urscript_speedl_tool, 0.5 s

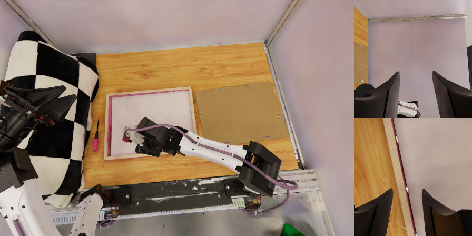R -125 759 121, -62 78 -1, 9 8 99, 40. L -285 402 200, 51 3 86, 3 -100 1, 44. Camera 844, -1 95 32, 100 1 0

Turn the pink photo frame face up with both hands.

speedl(in_tool([0.086, -0.036, 0.080, 0.09, 0.09, -0.22]), a=5) # right
rq_move(139) # right
speedl(in_tool([0.000, 0.000, 0.000, 0.00, 0.00, 0.00]), a=5) # left
rq_move(127) # left
